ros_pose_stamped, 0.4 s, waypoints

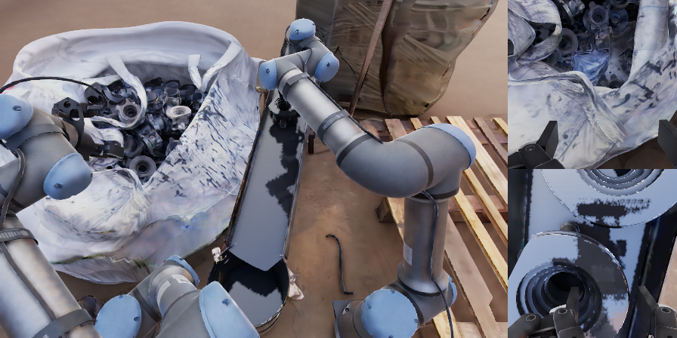R 727 -179 509, 18 -5 -98, -10 -99 4, 53. L 372 406 608, 48 2 -88, 1 -100 -2, 88. Camera -123 -14 1148, 63 0 -78, -2 -100 -2
right_pose: {position: {x: 0.7271, y: -0.1787, z: 0.5093}, orientation: {x: 0.995, y: -0.047, z: 0.089, w: 0.023}}
right_gripper: {position: 0.0534}
left_pose: {position: {x: 0.3720, y: 0.4063, z: 0.6079}, orientation: {x: -0.969, y: -0.002, z: -0.248, w: 0.011}}
left_gripper: {position: 0.0876}

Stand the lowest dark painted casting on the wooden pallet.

right_pose: {position: {x: 0.7294, y: -0.1808, z: 0.4924}, orientation: {x: 0.995, y: -0.047, z: 0.088, w: 0.023}}
right_gripper: {position: 0.0542}
